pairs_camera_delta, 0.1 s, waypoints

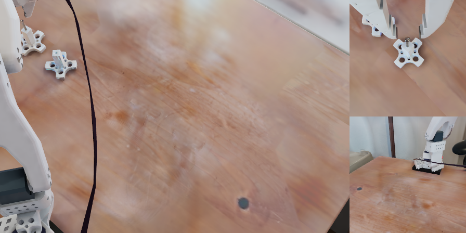R -208 -133 604, -5 23 97, -98 17 -9, 19. Camera 553, 0 -45 -89

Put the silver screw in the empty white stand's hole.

position x=-1 y=+4 z=+5 rotation rx=-0.5 ry=+0.3 rz=+0.3 grip=-6
